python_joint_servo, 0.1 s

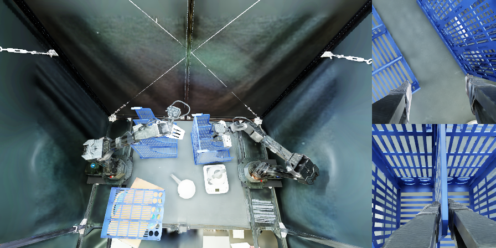R joints -45 -22 25 39 62 -64, 145 -150 270, -10 69 -72, 99 15 1, 2. L joints 10 5 -28 18 90 -54, 145 57 369, 38 -32 -87, -40 -90 15, 41. Camera -185 17 1139, 44 -1 -90, 2 -100 2
right.servo_j([-0.788, -0.389, 0.444, 0.683, 1.082, -1.113])
right.gripper.move(0.002)
left.servo_j([0.181, 0.081, -0.494, 0.323, 1.569, -0.945])
left.gripper.move(0.041)

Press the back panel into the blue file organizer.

right.servo_j([-0.922, -0.467, 0.463, 0.708, 1.135, -1.146])
right.gripper.move(0.000)
left.servo_j([0.305, -0.022, -0.382, 0.170, 1.596, -0.595])
left.gripper.move(0.042)
